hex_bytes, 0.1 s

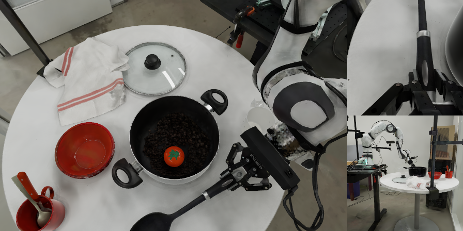R 145 603 114, -58 74 -34, -51 -1 86, 29. Camera 663, 0 89 46, 100 0 0

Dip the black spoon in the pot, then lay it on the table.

7DC8008267FC805806FFF
